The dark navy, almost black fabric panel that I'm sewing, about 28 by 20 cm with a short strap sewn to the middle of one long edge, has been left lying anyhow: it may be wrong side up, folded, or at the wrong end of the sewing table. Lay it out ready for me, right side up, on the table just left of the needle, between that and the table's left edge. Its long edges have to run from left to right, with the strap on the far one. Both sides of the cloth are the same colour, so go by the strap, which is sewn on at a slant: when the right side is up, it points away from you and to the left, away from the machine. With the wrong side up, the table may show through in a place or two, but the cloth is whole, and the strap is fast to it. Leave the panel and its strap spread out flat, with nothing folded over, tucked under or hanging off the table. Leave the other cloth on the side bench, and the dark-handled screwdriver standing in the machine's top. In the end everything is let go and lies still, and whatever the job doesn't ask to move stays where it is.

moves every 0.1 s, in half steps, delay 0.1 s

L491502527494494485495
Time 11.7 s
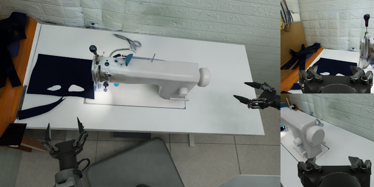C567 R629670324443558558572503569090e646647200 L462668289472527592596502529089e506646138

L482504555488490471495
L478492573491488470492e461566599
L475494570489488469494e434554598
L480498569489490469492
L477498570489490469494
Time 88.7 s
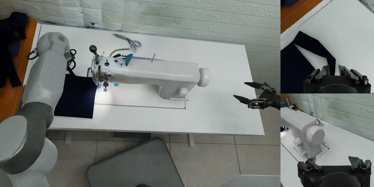C567 R629670324443558558572503569090e646647200 L445715364485593533573488567026e460615256

L501500498495516515500
hold
hold
L495502496
L497502497
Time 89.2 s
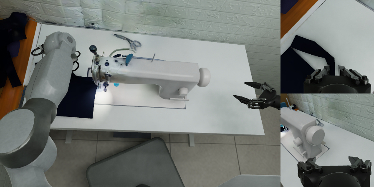C567 R629670324443558558572503569090e646647200 L446715364481593532578494562023e460613257

hold
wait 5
L498506499
L498510499
L500512500
L503512503
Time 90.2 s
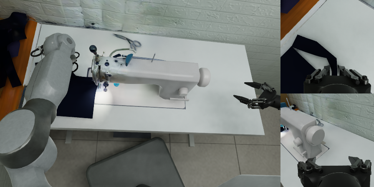C567 R629670324443558558572503569090e646647200 L445716363481593532578495562023e461614258

L503508503501500498493
L504508499499500497493
L505508497498500499492e504490508
L503510497498500499494e502488507
L501510496500502500483
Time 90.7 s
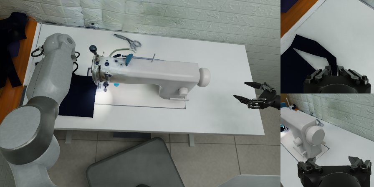C567 R629670324443558558572503569090e646647200 L445717365481593533578494562013e462613259

L502508494500500500484
L501508492498500499491
L500506494498500499493
L502506494498500499493
L502506494498500499493
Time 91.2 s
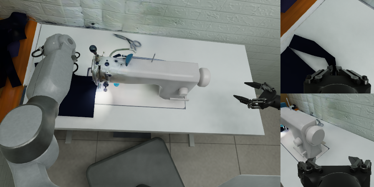C567 R629670324443558558572503569090e646647200 L445717365482593533578494562008e462612259

L501504496
L501504496
L501504496
L501504496
L501504496
L501504496
L501504496
L501504496
L501504496
L501504496
L501504496
L501504496
L501504496
L494500517508498501493
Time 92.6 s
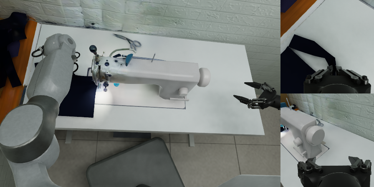C567 R629670324443558558572503569090e646647200 L445717364481593532578494562009e462613259

L488494536517498499493
L488494542519498500493
L488494542519496500493
L490490543521496499493
L491488541521498499493
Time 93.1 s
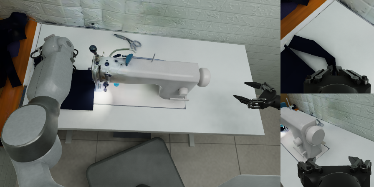C567 R629670324443558558572503569090e646647200 L443716374481586547576483562008e463614259

L490480537519498500493
L491474535517498499493
L496468532517500499493
L496464530517500499493
L499460529518502497493
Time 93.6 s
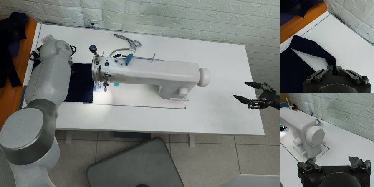C567 R629670324443558558572503569090e646647200 L440712381480579559576474560008e461614258

L501456530518502497493
L501468521513500500493
L504480514
L505488510
L500490506
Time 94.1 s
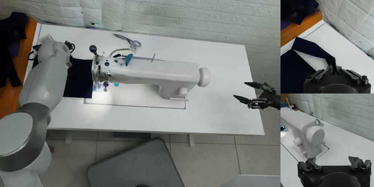C567 R629670324443558558572503569090e646647200 L440708384481574564576469557008e458614255

L500490506
L499490508
L500492506
L501492504
L501494504
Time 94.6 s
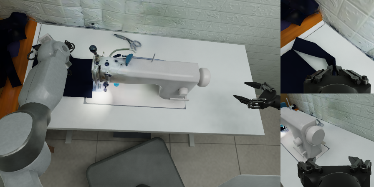C567 R629670324443558558572503569090e646647200 L440707385481574565576469557008e458614255

hold
hold
hold
hold
L503516497499500502493
L502532492499500504493
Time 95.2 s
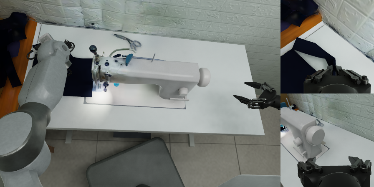C567 R629670324443558558572503569090e646647200 L440707385481573565576469557008e458614256

L506540470487500502493
L505536451477498501493
L506522449472500501493
L509514453473502500493
L505506472483500501493
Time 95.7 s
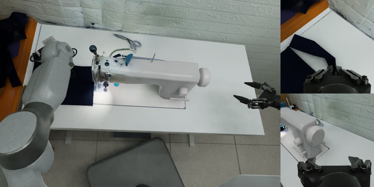C567 R629670324443558558572503569090e646647200 L441715374480584550576481562008e459614256

L507506477485500499493
L509508471484500499493
L500506473485500499493
L499504483489500501493
L501504485491500501493
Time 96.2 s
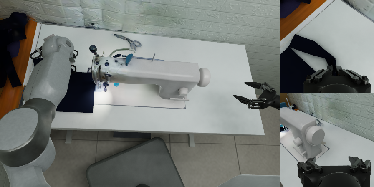C567 R629670324443558558572503569090e646647200 L443716368480590539576489564008e461613258

L502504486492500499493
L501506484492500499493
L499504485492500499493
L501504484492500499493
L500502487494500500493
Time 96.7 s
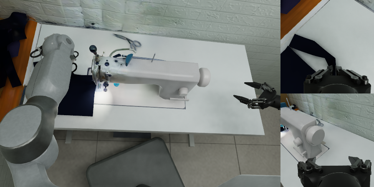C567 R629670324443558558572503569090e646647200 L443717364481593533577493564008e462612259

L500502494
Le503492505
hold
hold
hold
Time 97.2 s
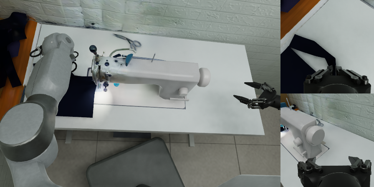C567 R629670324443558558572503569090e646647200 L443717364481593532577494564008e462611260

hold
L501504498
hold
hold
hold
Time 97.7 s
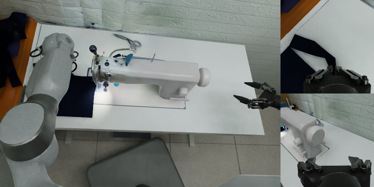C567 R629670324443558558572503569090e646647200 L443717364481593532577494564008e462611260

hold
L501496498500500500514
L500492500500500500508
L496480499502494501506
L490472499503490499500
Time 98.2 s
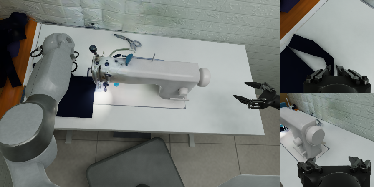C567 R629670324443558558572503569090e646647200 L443716363480593531575494565016e460611258

L485474499510480495500
L481482500515468494500
L482492492513466492500
L487494494513468492500
L481492494513468494500
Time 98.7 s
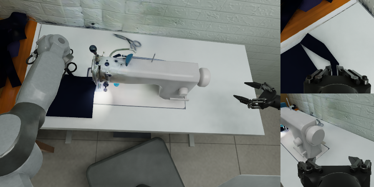C567 R629670324443558558572503569090e646647200 L438712362476590536555483582016e453612253

L481494494513466494500
L480496496515466492506
L481498494515466492506
L478500491513466494500
L481500494513466492500
